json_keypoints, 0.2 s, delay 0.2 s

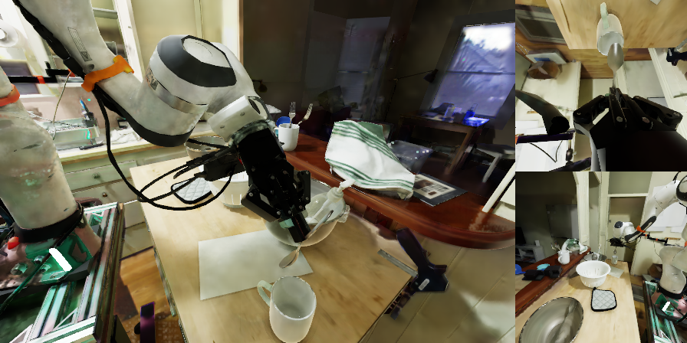R 448 -410 252, 14 -73 -67, 99 16 3, 11. Camera 282 -588 473, 40 79 -46, 90 -43 3
{"arm": {"points": [430.8, -321.7, 332.0, 432.2, -412.1, 251.5, 462.8, -407.1, 252.4]}}

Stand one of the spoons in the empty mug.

{"arm": {"points": [442.8, -370.0, 300.3, 449.8, -467.4, 229.8, 469.7, -464.0, 229.9]}}
